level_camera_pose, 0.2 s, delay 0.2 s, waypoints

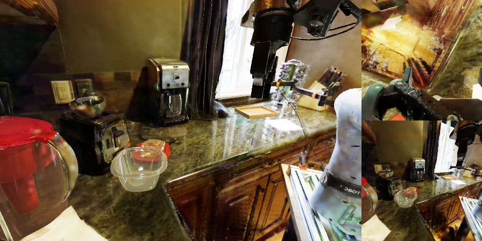R 183 100 381, -5 97 -22, -56 -21 -80, 89. Camera 416, 1 38 92, 100 -3 0
R546525345495597478444479420089

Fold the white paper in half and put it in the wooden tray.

R553524364493598480437481425082
